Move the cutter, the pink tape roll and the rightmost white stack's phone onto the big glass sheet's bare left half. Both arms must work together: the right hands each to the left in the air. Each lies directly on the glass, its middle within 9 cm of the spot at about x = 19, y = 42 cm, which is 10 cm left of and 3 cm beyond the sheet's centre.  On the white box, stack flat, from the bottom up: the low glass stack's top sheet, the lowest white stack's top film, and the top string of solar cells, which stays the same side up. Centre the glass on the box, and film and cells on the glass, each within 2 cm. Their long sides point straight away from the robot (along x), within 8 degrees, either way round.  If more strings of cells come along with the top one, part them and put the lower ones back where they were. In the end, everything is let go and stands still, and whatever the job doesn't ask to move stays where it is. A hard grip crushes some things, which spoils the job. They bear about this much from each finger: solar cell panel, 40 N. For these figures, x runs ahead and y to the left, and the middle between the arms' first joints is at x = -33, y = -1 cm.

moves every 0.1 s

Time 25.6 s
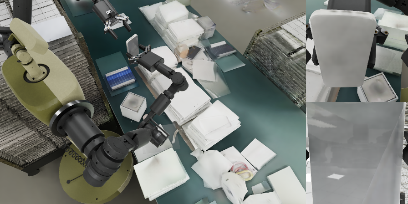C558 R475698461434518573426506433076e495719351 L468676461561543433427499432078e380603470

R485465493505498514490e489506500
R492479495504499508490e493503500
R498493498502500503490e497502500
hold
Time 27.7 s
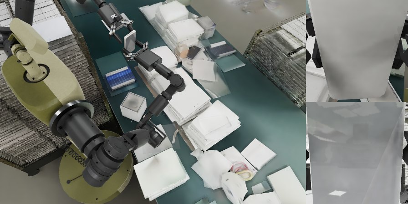C558 R471688459432505573427500432076e492721351 L474680457561544434427499432078e384605467

L501501498
L501501498
hold
L501501499e498501505
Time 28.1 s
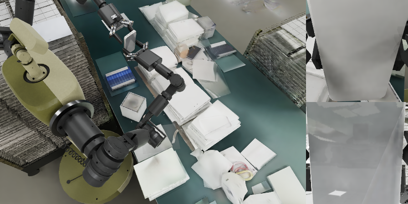C558 R471688459432505573427500432076e492721351 L475680456561544434427499432078e384605467

L502501499e498501505
L502501499
L501501498
L501501498
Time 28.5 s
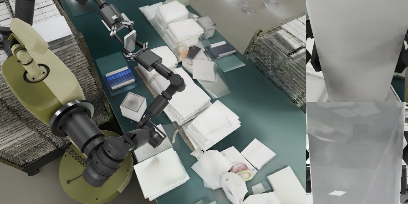C558 R471688459432505573427500432076e492721351 L475680455561544434427499432078e384605467

hold
L501501499
L502501499
L502501498
L500500500
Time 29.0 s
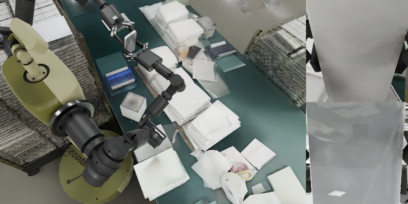C558 R471688459432505573427500432076e491721350 L476681455561544434427499432078e384605467

L500500500
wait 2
L499500500
L498499500
L498499500
L498499501
hold
L500500499
L501501498
L501501499
L501501499
hold
L501501499
L501501498
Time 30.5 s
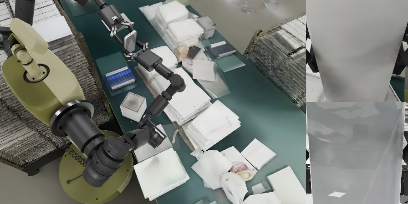C558 R471688459432505573427500432076e492721350 L475680455561544434427499432078e384605467

L502501498
L500500500
L500500500
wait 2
L499500500
L498499501
L498499501
hold
L499499501499500499500
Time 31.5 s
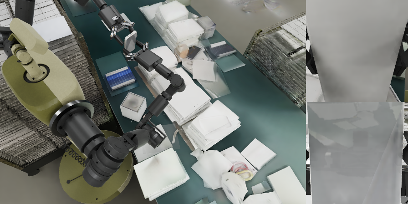C558 R471688459432505573427500432076e491721350 L476680454561543434427499432078e384605467

L499500500
L500501498
L501501498
L502501499
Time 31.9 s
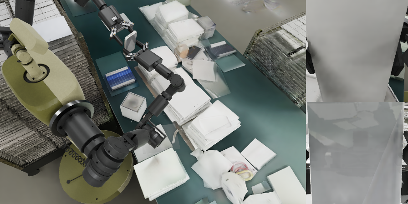C558 R471688459432505573427500432076e491721351 L475681454561543434427499432078e384605467

L502501499
L501501499
L501501499
L501501498
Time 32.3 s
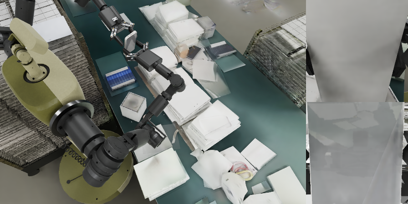C558 R471688459432505573427500432076e491721351 L476681453561543434427498432078e384605467

L502501498
L501501499
Le497499504
Le497499504
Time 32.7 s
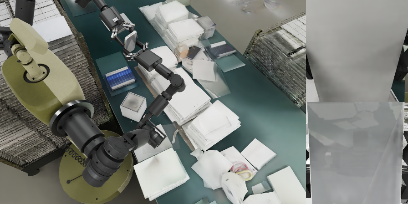C558 R471688459432505573427500432076e491721351 L477681453561543434427499432078e384605467

hold
hold
hold
L500500500500500500488
L500500500500500500488
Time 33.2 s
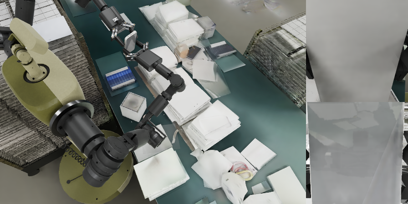C558 R471688459432505573427500432076e491721351 L477681453562543434427499432076e384605467

L500500500500500500490
L500500500500500500490
L501500500500500500490
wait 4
R500500500500500500514
hold
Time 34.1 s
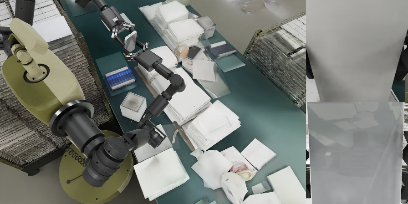C558 R471688459432505573427500432076e491721350 L477681453562542434427499432076e384605468

hold
hold
hold
R504501496
R507503492
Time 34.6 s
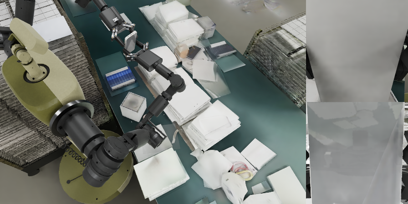C558 R471688458432505573427500432076e492721350 L477681452561542433427498432076e384605468

R508503491
R506502495
R515490484499500500488e518498491
R526478471499500500488e528495489
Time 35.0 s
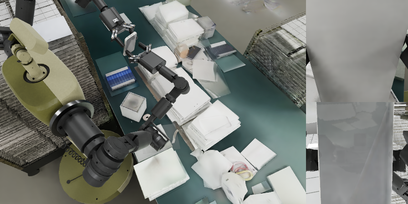C558 R475687454432505573427499431075e495721348 L476682453561543434427498432076e384605468

R518486482500500499490
R505498496
hold
hold
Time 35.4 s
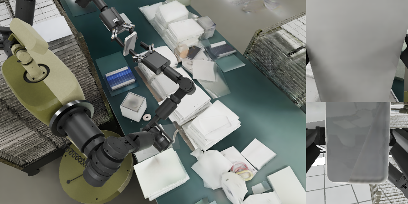C558 R480682449432505573427500432062e500720346 L476682453561543434427498432076e384605468

hold
L499507502501500502490e501501501
L496526508503500506490e504506505
L490551517507499511490e507512510
L483575526510499516490e510518515
